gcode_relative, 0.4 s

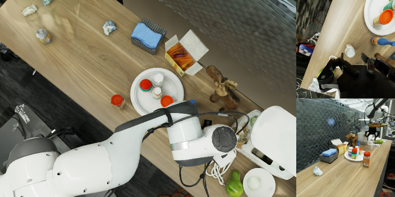R 610 -306 102, 0 2 -100, 79 61 1, 67. Camera 451 -186 1212, 11 11 -99, 72 -69 0

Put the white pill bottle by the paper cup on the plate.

G91 G1 X0.0 Y0.0 Z0.0 A0.0 B0.0 C0.0 S66.7
